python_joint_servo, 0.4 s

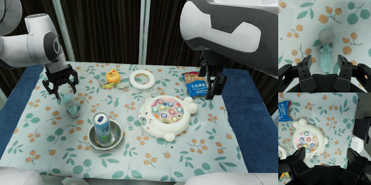R joints 1 -41 1 -154 1 114 45, 328 -238 311, 0 1 -100, -100 -2 0, 85. L joints 1 16 2 -133 -9 139 112, 481 261 79, -16 -10 -98, -55 84 0, 55. Camera -94 -39 752, 66 -1 -75, 1 -100 3
right.servo_j([0.017, -0.714, 0.013, -2.695, 0.018, 1.983, 0.781])
right.gripper.move(0.085)
left.servo_j([0.020, 0.287, 0.034, -2.314, -0.156, 2.427, 1.955])
left.gripper.move(0.055)

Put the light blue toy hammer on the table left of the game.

left.servo_j([0.021, 0.155, 0.043, -2.293, -0.122, 2.270, 1.923])
